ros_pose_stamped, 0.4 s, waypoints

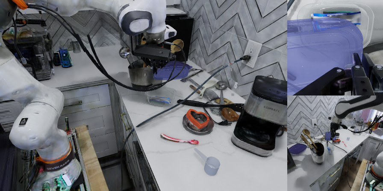R 498 89 191, 16 19 -97, -70 71 2, 9. Camera 107 -559 574, 37 73 -57, 89 -45 -1
pose: {position: {x: 0.4975, y: 0.0892, z: 0.1907}, orientation: {x: -0.375, y: 0.919, z: 0.056, w: 0.111}}
gripper: {position: 0.0087}

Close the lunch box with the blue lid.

pose: {position: {x: 0.4743, y: 0.1222, z: 0.1526}, orientation: {x: -0.384, y: 0.915, z: 0.047, w: 0.119}}
gripper: {position: 0.0000}
